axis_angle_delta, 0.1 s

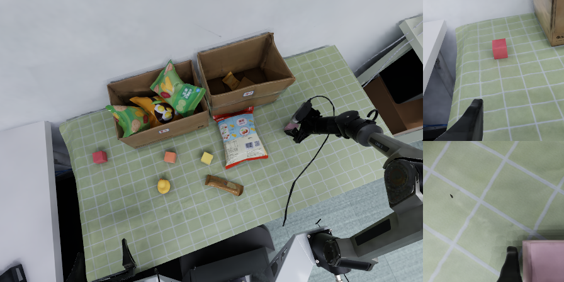R 405 -368 22, 36 28 -89, 59 -81 -2, 54. L 174 314 179, 93 8 -36, 1 -98 -17, 100. Camera 236 3 763, 25 -7 -97, -26 -97 0

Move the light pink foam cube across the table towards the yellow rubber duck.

right position: -0.2 0.2 -0.4; rotation: -0.29 0.95 -0.11 0.4; gripper: 4.4
